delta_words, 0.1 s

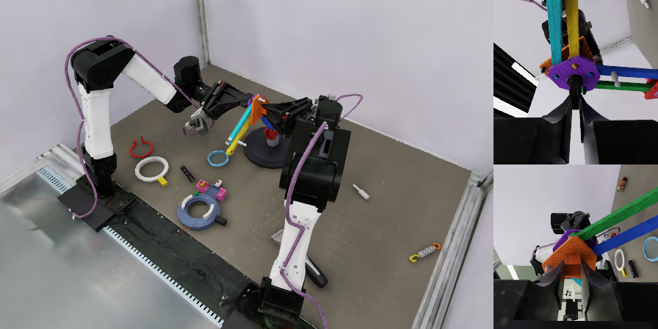R 55 548 720, -62 -1 78, 0 100 1, 21. L -11 549 764, 79 0 -62, 28 89 35, 9. Camera 776, 0 73 68, 100 1 0

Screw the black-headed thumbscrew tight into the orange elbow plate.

R left 1 up 1 tipnear 2 ccw 1 tipleft 2 close 21 L tipaway 0 close 9
